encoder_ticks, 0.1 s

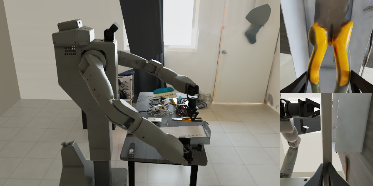R joints -55 -63 93 64 -105 -51 76, 560 -356 164, 14 99 -4, 0 -4 -100, 8. L joints 72 14 -88 -66 -23 -35 74, 662 -79 166, 1 -8 -100, -3 100 -8, 61. Torso joints -275. Base. Camera 292 -1654 931, 0 94 -34, 100 0 0
1421,1333,3104,2778,851,1470,2910,8,2865,2210,1052,1300,1791,1645,2888,61,-275,0,0,2048

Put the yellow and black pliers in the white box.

1421,1333,3104,2778,851,1470,2910,0,2864,2208,1052,1308,1791,1642,2873,20,-275,0,0,2048
